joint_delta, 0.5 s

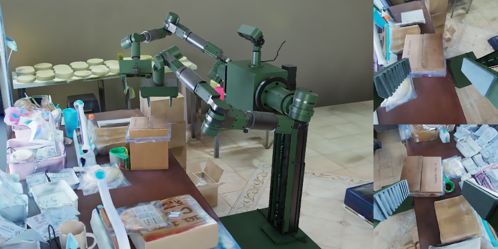R joints 36 48 -29 -88 142 56 -43, 499 -247 329, 19 62 -76, 96 -29 0, 86. L joints -14 80 -16 -78 -122 77 34, 452 -11 327, -18 -61 -77, -96 29 -1, 86. Camera 946 1676 868, -32 -88 -34, -94 34 0

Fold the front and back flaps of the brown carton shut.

done
